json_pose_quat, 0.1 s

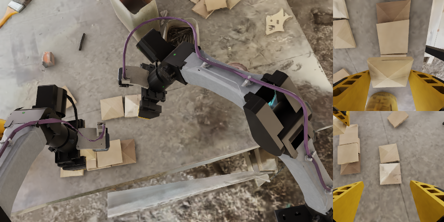R 398 80 75, 6 61 -79, 99 -15 -4, 93. L 281 259 74, 6 -8 -99, -100 6 -7, 67. Camera -7 -7 849, 41 3 -91, -17 -98 -11
{"right": {"position": [0.398, 0.080, 0.075], "rotation": [0.227, -0.721, -0.612, -0.232], "gripper": 0.093}, "left": {"position": [0.281, 0.259, 0.074], "rotation": [0.003, 0.682, -0.730, 0.050], "gripper": 0.067}}

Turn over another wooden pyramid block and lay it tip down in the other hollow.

{"right": {"position": [0.404, 0.085, 0.056], "rotation": [0.205, -0.722, -0.626, -0.214]}, "left": {"position": [0.272, 0.270, 0.057], "rotation": [0.005, 0.702, -0.712, 0.020], "gripper": 0.026}}
